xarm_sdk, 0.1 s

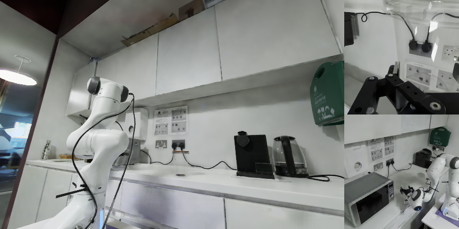R 422 269 509, 86 -51 -3, 51 86 0, 80. Camera -365 -583 530, 83 49 26, 50 -86 2
arm.set_servo_cartesian([422.2, 269.4, 508.7, -175.1, 88.0, 154.1])
arm.set_gripper_position(776)

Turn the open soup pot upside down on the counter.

arm.set_servo_cartesian([407.9, 272.6, 501.9, -173.5, 86.6, 154.7])
arm.set_gripper_position(772)
